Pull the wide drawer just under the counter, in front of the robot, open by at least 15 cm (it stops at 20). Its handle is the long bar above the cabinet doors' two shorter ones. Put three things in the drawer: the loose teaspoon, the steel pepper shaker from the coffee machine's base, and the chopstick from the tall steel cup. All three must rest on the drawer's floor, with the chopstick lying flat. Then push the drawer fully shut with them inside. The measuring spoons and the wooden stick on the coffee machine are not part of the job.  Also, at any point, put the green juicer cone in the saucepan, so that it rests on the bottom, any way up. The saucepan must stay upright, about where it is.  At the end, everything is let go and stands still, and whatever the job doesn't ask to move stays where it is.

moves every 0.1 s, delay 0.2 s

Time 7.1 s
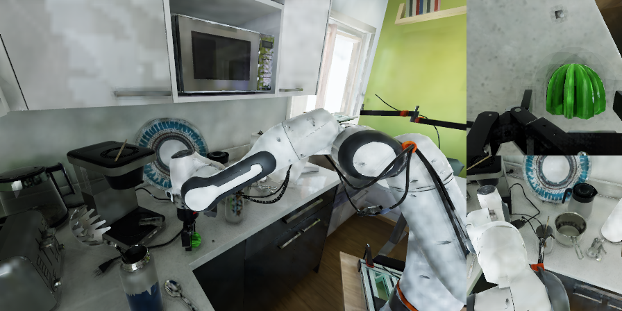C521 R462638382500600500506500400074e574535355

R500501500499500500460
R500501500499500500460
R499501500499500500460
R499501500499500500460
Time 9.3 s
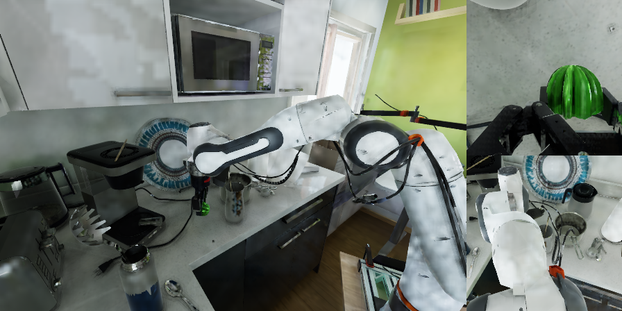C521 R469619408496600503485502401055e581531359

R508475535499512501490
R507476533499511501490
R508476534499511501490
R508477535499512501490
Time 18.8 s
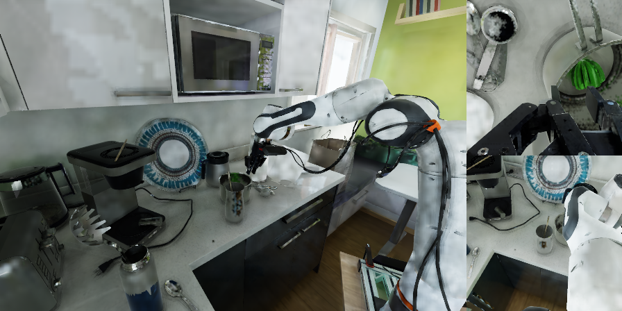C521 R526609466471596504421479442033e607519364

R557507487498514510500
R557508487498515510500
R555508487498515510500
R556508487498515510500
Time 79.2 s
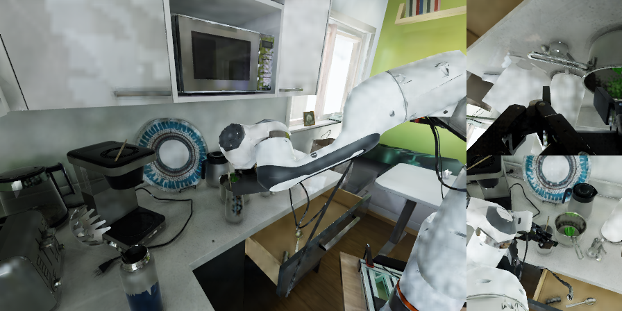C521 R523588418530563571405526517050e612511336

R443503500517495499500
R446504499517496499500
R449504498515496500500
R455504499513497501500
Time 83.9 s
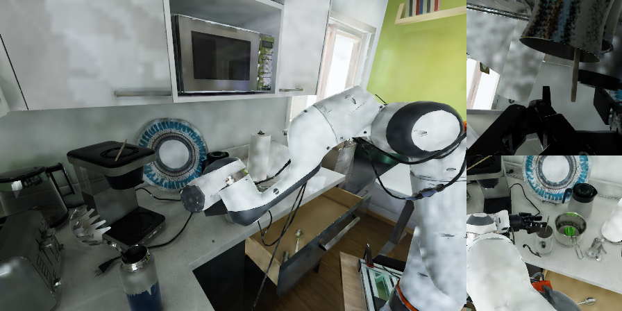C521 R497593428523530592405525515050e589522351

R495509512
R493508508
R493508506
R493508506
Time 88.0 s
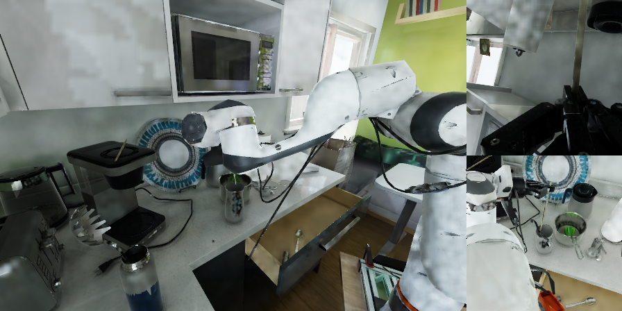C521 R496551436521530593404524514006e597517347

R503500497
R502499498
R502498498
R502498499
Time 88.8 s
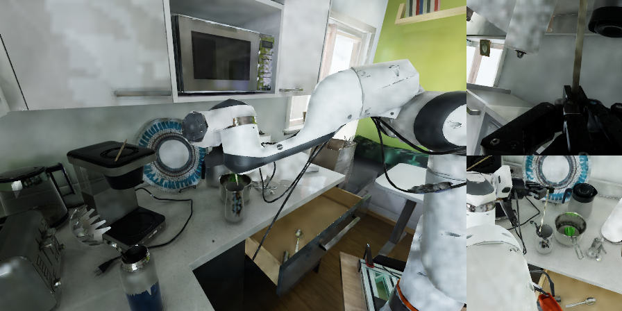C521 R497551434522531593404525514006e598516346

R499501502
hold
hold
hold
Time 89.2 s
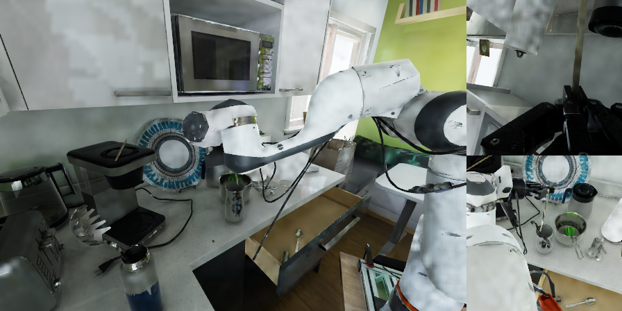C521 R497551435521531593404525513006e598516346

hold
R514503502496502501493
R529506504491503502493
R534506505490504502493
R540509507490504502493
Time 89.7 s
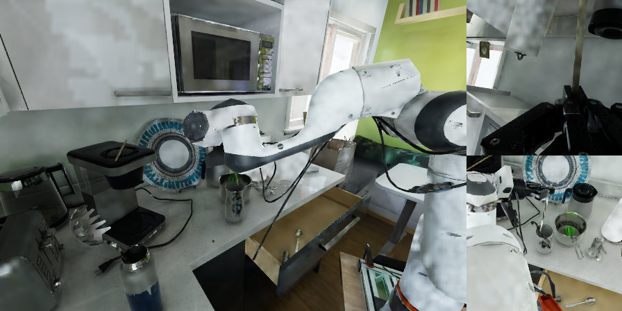C521 R499553435522535591404525514006e600515345

R543515507491504503493
R543520507491503503493
R544524508491504504493
R545525508491504504493
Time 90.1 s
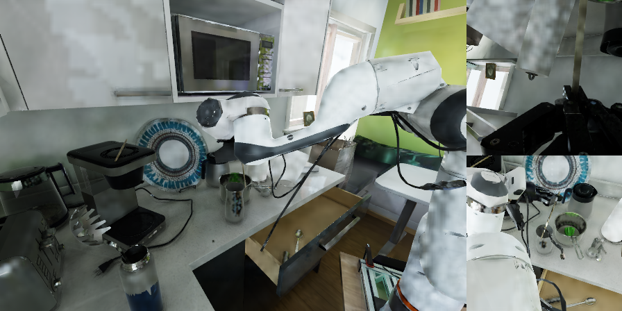C521 R510556437525546585404523516006e606513343

R543524508492504504493
R543524508493504504493
R543525508493504504493
R541525507493504504493
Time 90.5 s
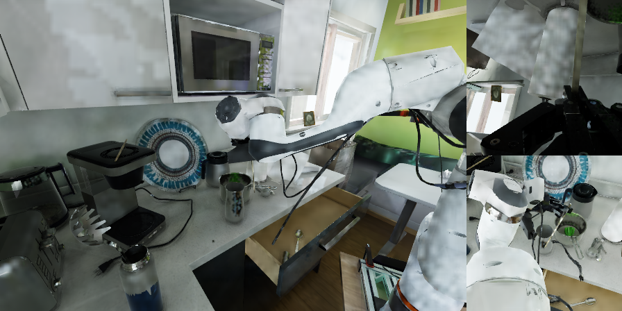C521 R522564440526555579404519518006e613511339

R542525507493505505493
R541526508493505505493
R540525508493504505493
R540525508493504505493
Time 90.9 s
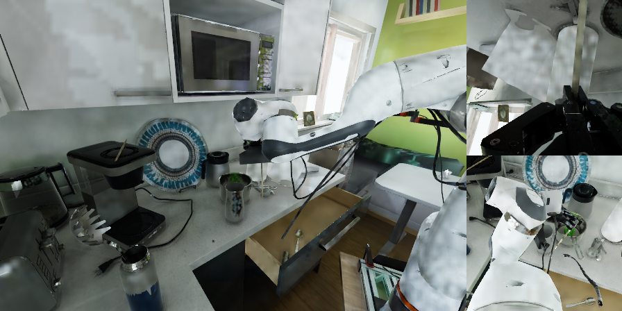C521 R534572443527563573404515523006e619510336

R541525508493504505493
R540524507493504504493
R540525507493504504493
R540525507493504504493
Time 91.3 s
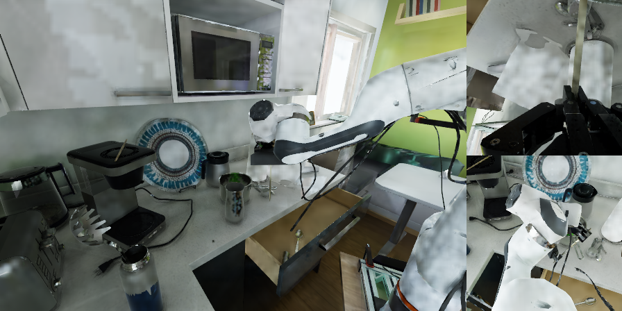C521 R546580446527570567404511526006e623509333

R539525507493504504493
R539525508493504504493
R539526508492504504493
R538525508492504504493
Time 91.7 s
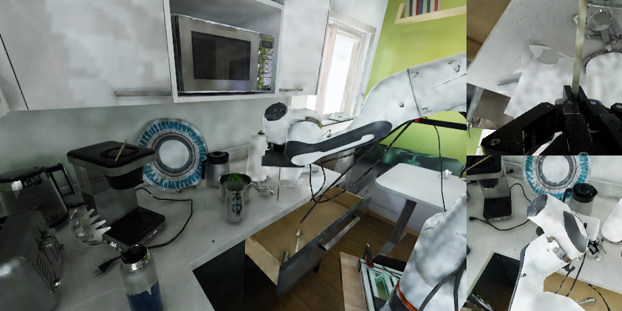C521 R558587449526576560405508531006e627509332

R538525508492504504493
R538525508492504504493
R537525508493504504493
R538526508493504504493
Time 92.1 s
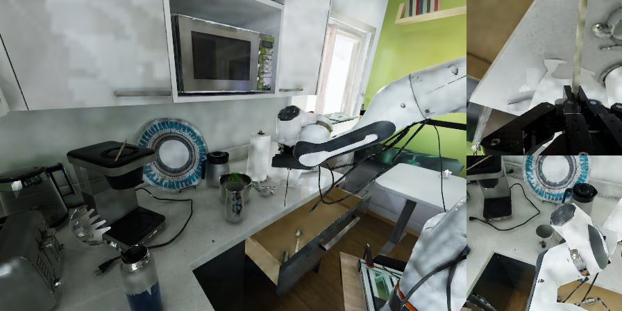C521 R570595452524582552407506535006e629509332

R538526509492504504493
R537526508492504504493
R537526509492504504493
R537527510492504504493
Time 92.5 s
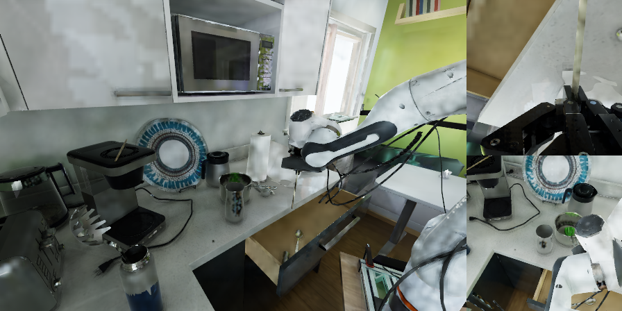C521 R582603455522587544408503540006e631509333

R536528511492504504493
R536530512492504504493
R536531513492504503493
R535531513492504503493
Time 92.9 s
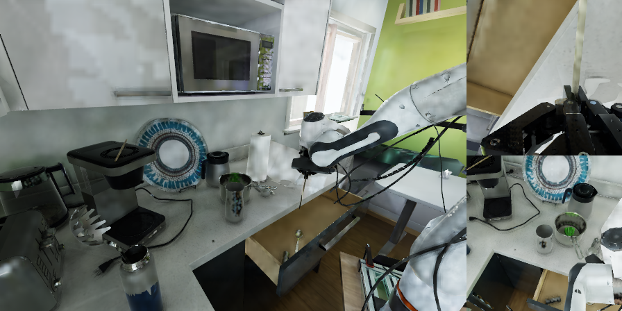C521 R593610457518592536410500544006e632509334

R535531514491504503493
R535532514491504503493
R535531515492504503493
R536531516492504503493
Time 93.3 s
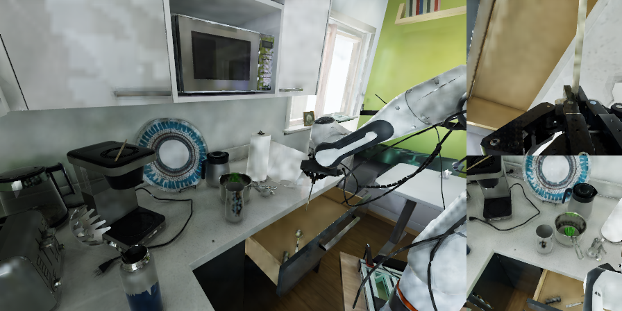C521 R605618459514595528413498549006e632509339

R537531517491504503493
R536529518491503502493
R537529520491503502493
R538529521491503502493
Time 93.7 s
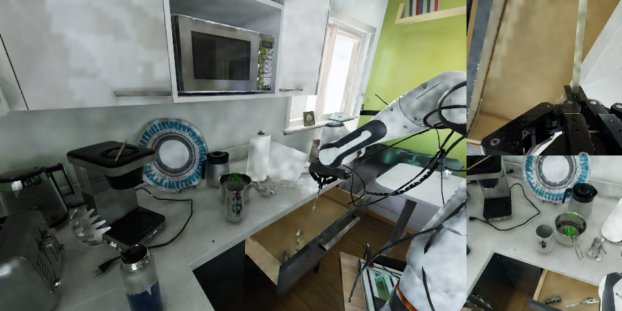C521 R616626461509598519416497554006e631510345

R538529521492504502493
R538530520491504502493
R538531520491503502493
R537532519491503502493
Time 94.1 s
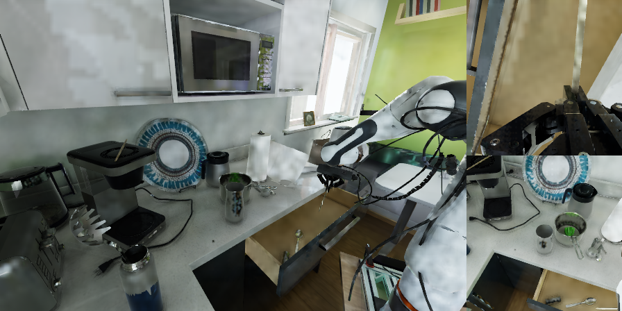C521 R628633464504599512419496558006e629511353

R533537517491502501493
R529542515490502501493
R524543513491501501493
R515548510492500500493
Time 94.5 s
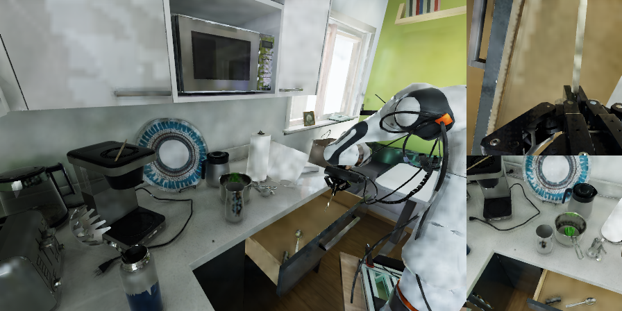C521 R639641468501600508422496562006e626514363

R507552508494499500493
R500554507495498499493
R497556507497498499493
R497557507497498499493
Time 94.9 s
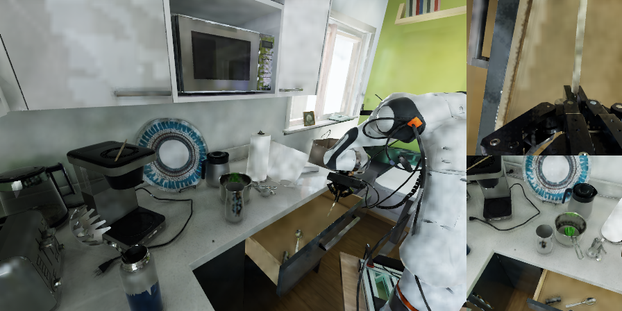C521 R643653468500600503423498563006e624519373

R497554507497498499493
R498543507497498500493
R498538507
R497533507
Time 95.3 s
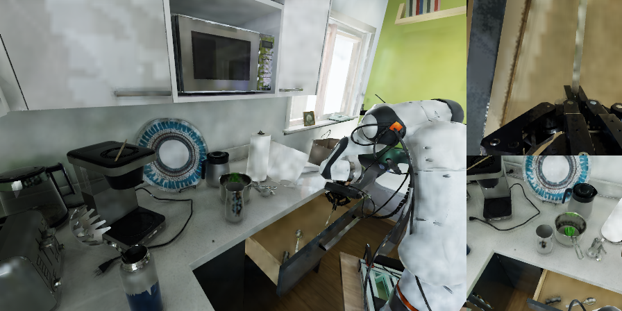C521 R643667468501600502422499563006e621525381

R496530507
R495528506
R495526505
R495524505
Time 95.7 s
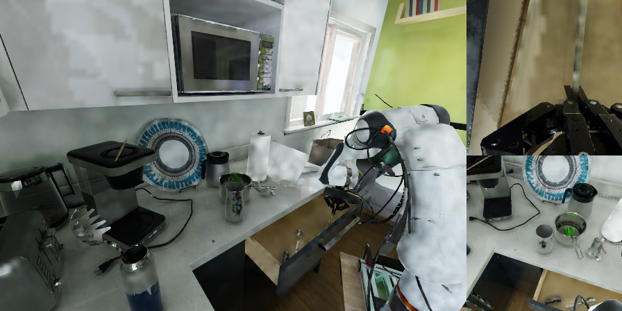C521 R644673469501600502422500563006e621528386

R495522504
R494521504
R494520504
R494519504
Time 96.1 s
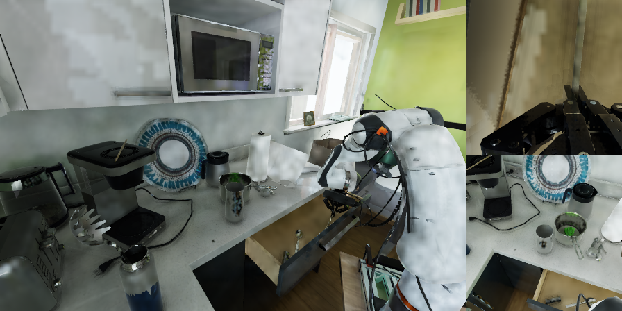C521 R644677469501600502422500563006e621530388

R494517504
R494516504
R494514504
R494513503
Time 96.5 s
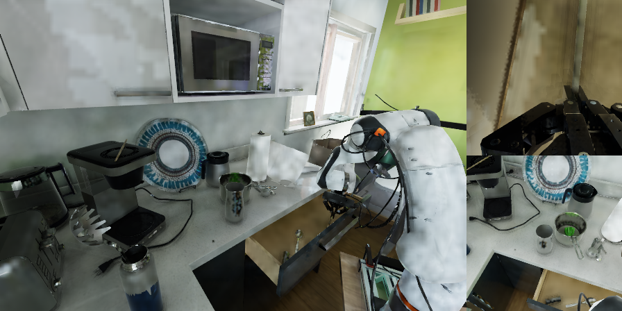C521 R644679469501600502422500563006e620532389

R494512503499499501514
R494512503499499501513
R495510503499499501513
R497508502499499500505
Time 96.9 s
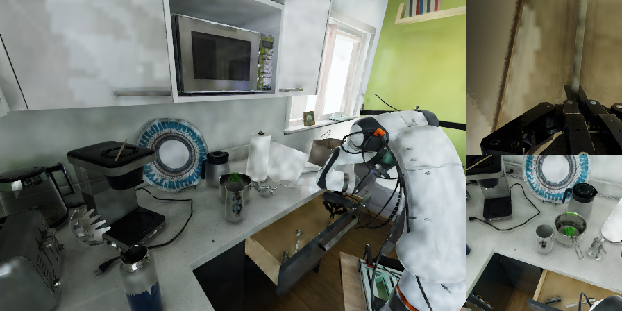C521 R643680470501600502422500563015e620533390

R499504502
hold
hold
R500498499
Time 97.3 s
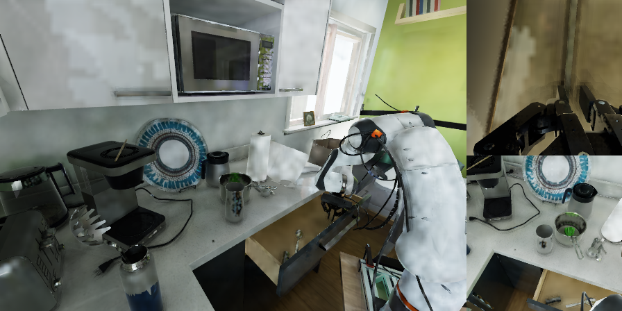C521 R643683471501600501421500562020e620534392

R500498498
R500498498
R500498498
R500498498
R500498498
R500498498
R500498498
R500498498
R500498498
R500498498
R500498498
R500498497
R500499497
R500499497
R500499498
hold
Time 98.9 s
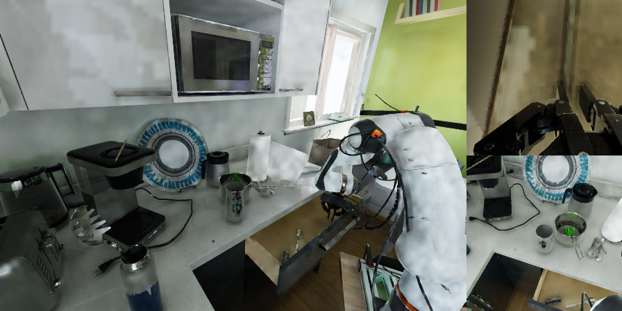C521 R643682471501600501421500562020e621534392

hold
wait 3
R501492497
R503483495
R503469495
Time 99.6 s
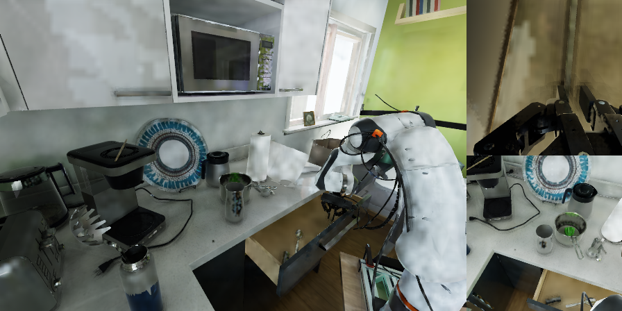C521 R643682470501600501421500562020e621533390

R501459496
R498444497
R497434497
R497434491502494503500
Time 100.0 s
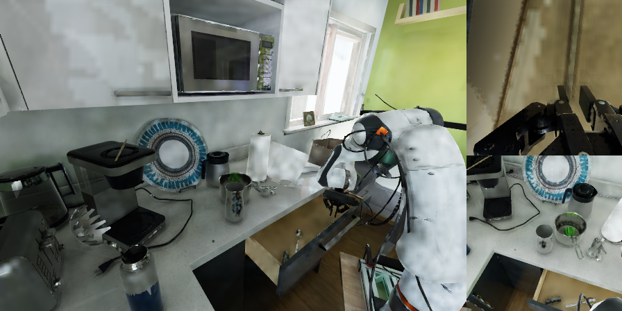C521 R644672470501600500421501561020e622528385

R498439484504487504500
R501452476506481505500
R503462471507477506500
R506471468507475506500
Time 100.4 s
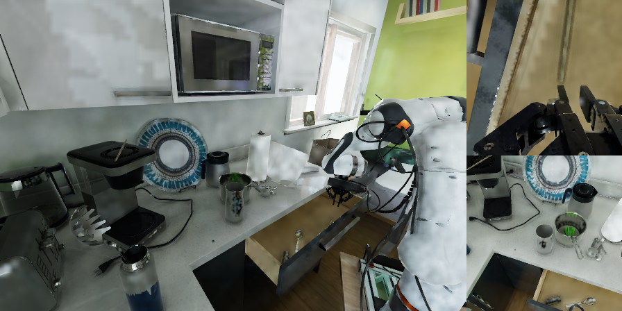C521 R644653467499600503415497553020e625519373

R509476467508474506500
R511480466509473506500
R511483466510473507500
R512489466511474507500
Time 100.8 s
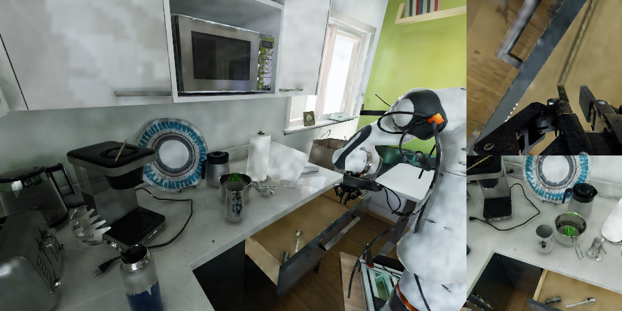C521 R647646457492600506405491528020e630513360

R513494466511475507500
R514502467512475507500
R515509468512475507500
R515516470512475506500
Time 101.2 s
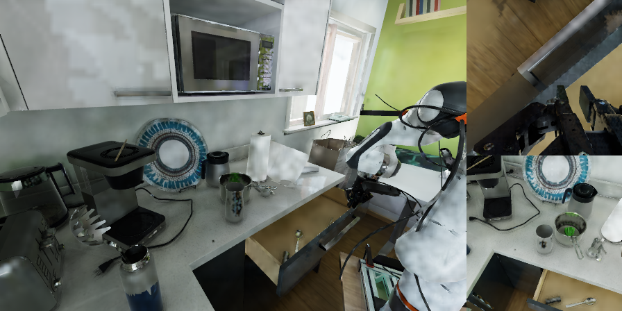C521 R650645444482598508402482500020e635511349

R516521473512475505500
R515526477512475505500
R515529480512476504500
R512531486511476503500
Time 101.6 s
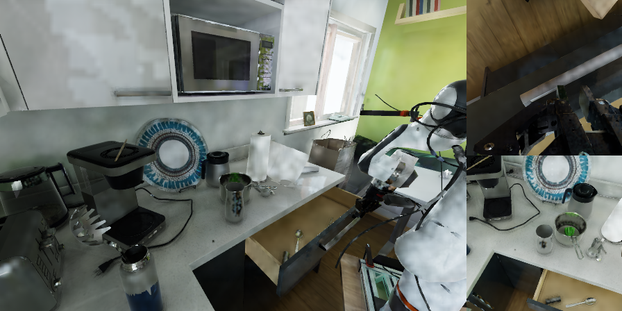C521 R653651433470595511408474472020e637510346

R509532491510475503500
R501537502509476502500
R496541512508477502500
R498533519505485500500
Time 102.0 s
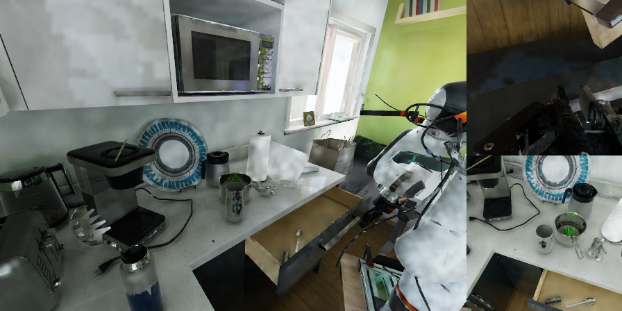C521 R652659426461591512420473447020e637511352

R501524523502491498500
R503515525501496497500
R502509526502499497500
R501505526502500498500
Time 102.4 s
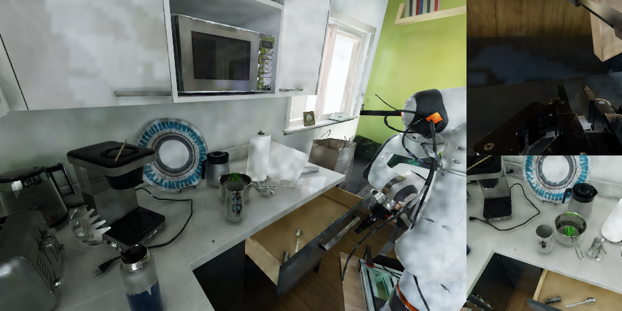C521 R649666427458590509429473436020e634514361

R500504526502501498500
R496504530
R492505534
R485505544501502498500
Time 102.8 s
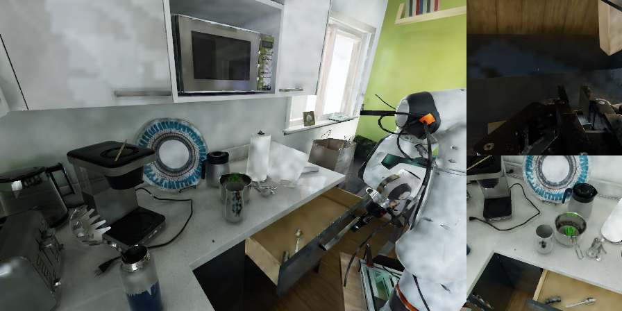C521 R647666431458590509430474434020e632515364

R478504553501502498500
R475503557502502499500
R472503560502503499500
R471503561502503499500
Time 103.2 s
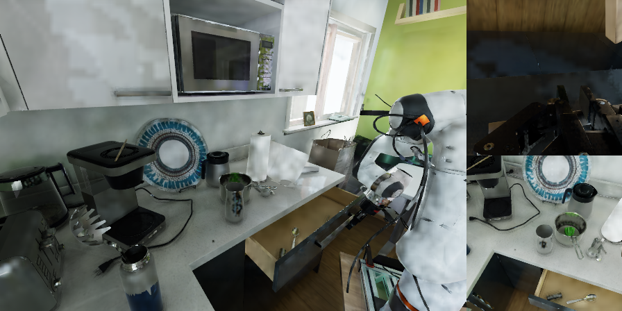C521 R642666438458591508430474434020e630516368

R473503559502503499500
R473503559502503499500
R472503560502503500500
R473503558502503500500
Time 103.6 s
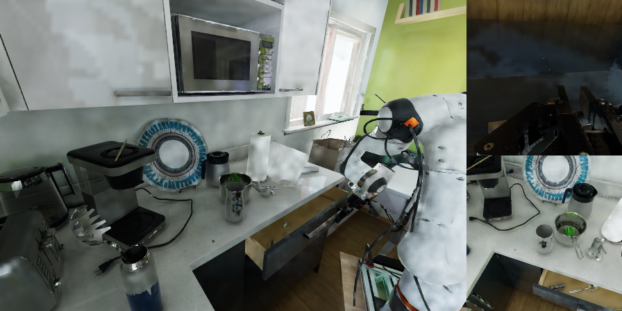C521 R634666449459591508430474434020e626519373

R474503558502503500500
R475503555502503500500
R478503552502503500500
R481504548502503500500
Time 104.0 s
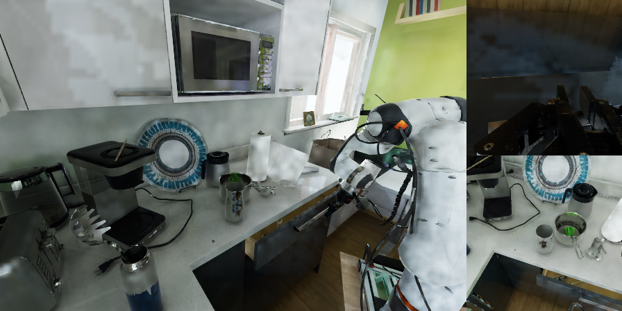C521 R626666459459591508430474434020e622522377

R486504541502503500500
R489504537502503500500
R491504533502503500500
R494504528502503500500
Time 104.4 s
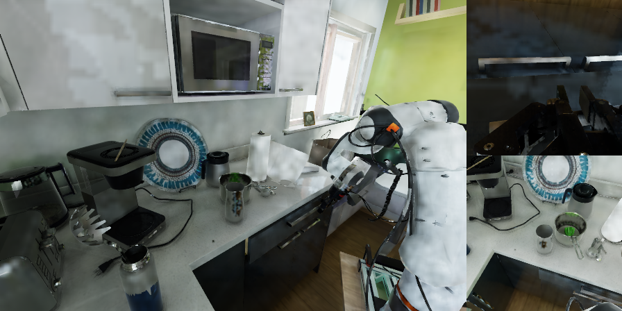C521 R621666466459591508430474434020e620525381

R494504527502503500500
R493504527502503500500
R492504527502503500500
R492504527502503500500
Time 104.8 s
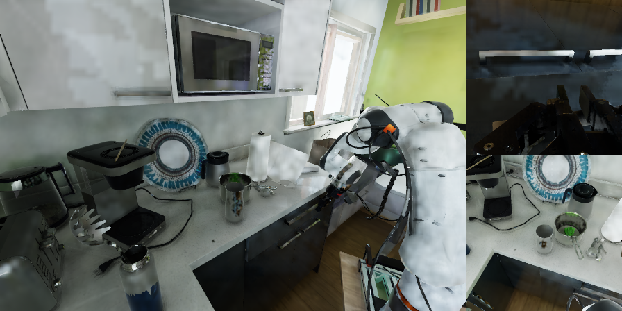C521 R620666469459591508430474434020e619526382

R492504527502503500500
R492504527502503500500
R494504525502503500500
R495504523502503500500
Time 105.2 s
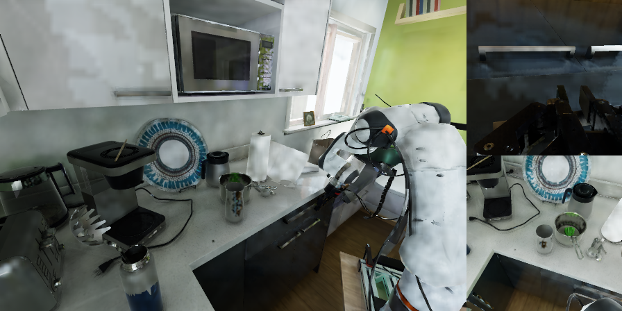C521 R619666471459591508430474434020e619527383

R496504521502503500500
R496503520502503500500
R496503520503502500500
R496501519503502500500
